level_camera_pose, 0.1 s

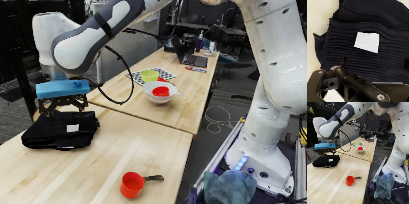R -279 411 513, 0 100 -2, -90 -1 -43, 88. Camera 474, 4 52 85, 100 -8 0
R430603378500600498410499457088

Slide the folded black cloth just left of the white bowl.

R429604379500600500409500458088
